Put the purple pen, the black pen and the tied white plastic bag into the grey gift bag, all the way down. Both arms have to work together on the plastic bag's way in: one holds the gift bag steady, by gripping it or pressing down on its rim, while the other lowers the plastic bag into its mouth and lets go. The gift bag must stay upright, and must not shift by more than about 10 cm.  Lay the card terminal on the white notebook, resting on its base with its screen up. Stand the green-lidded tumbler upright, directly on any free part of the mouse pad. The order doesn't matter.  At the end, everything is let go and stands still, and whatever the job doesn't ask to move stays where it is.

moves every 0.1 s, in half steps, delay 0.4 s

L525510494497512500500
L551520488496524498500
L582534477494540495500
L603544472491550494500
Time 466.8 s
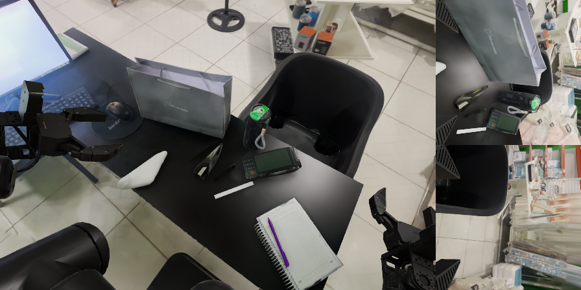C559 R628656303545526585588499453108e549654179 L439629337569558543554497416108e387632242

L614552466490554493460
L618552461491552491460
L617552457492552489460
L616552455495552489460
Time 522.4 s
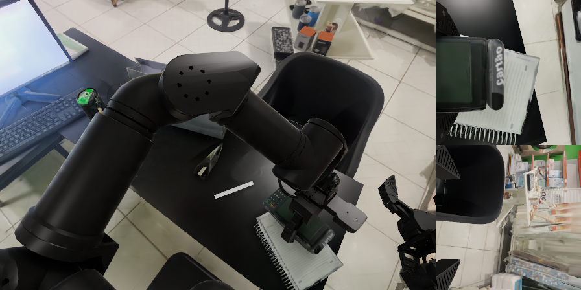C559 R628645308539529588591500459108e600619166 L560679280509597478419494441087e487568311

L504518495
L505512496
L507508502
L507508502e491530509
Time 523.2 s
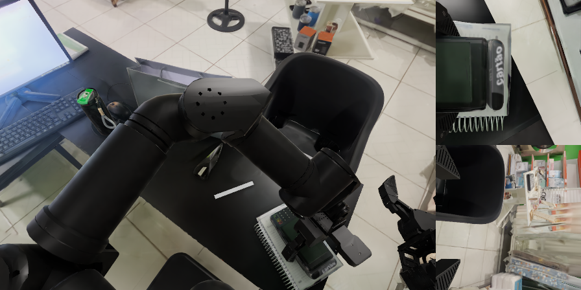C559 R628645308539529588591500459108e600619166 L561685269505597477410495456087e492577309

hold
L502498499499500498522
L500498500499500498522
L500498500500500500519
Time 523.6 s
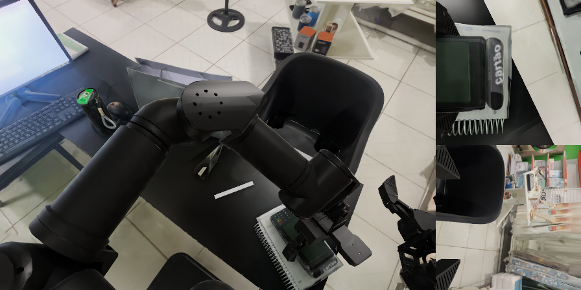C559 R628645308539529588591500459108e600619166 L562686270506597477411495456087e491580310

L501500502500500500509
hold
hold
hold
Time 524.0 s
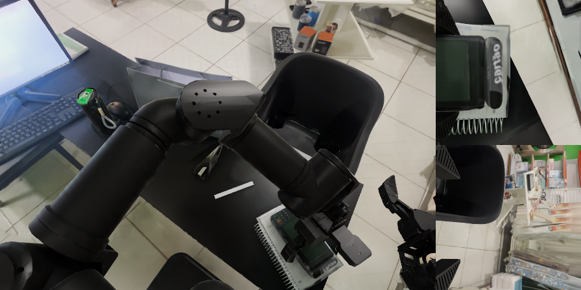C559 R628645308539529588591500459108e600619166 L561685269506597476410495456106e491580310

hold
L499476508
L497452512
L497428517
L496418515e473468514
L499408516e472470516
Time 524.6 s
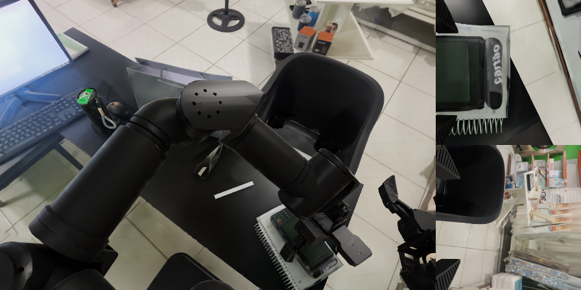C559 R628645308539529588591500459108e600619166 L561684270506597476410494456108e490579311

L499406508
L500414507
L499424506
L500446503
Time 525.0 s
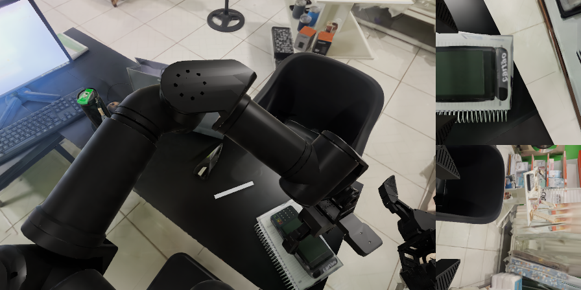C559 R628645308539529588591500459108e600619166 L560669273505597476411494456108e486572313

L501460502e492492503
L497480500e495504504
L499494496
L498502497
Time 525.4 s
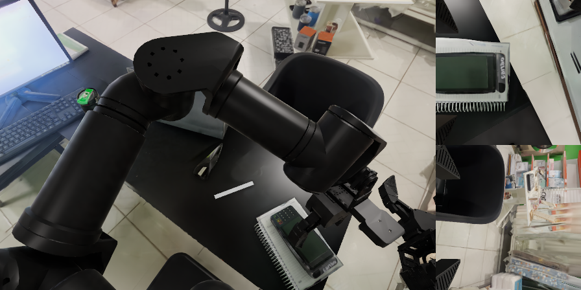C559 R628645308539529588591500459108e600619166 L560655275506597476410495456108e482565313

hold
hold
hold
hold
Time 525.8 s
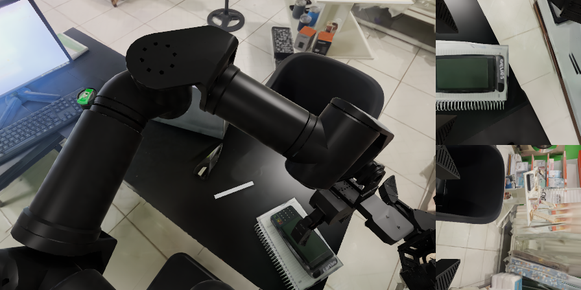C559 R628645308539529588591500459108e600619166 L561651275506597476410495456108e481565314

hold
hold
hold
hold
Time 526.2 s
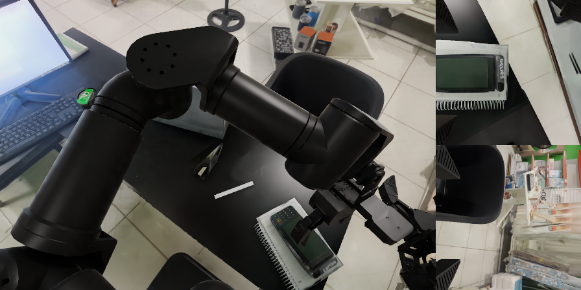C559 R628645308539529588591500459108e600619166 L560651275506597476410495456108e481565314

hold
hold
hold
hold
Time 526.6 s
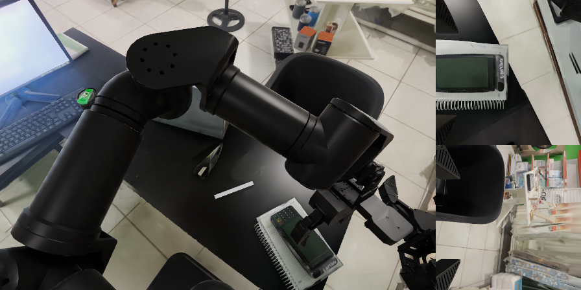C559 R628645308539529588591500459108e600619166 L560651275506597476410495456108e481565314

done
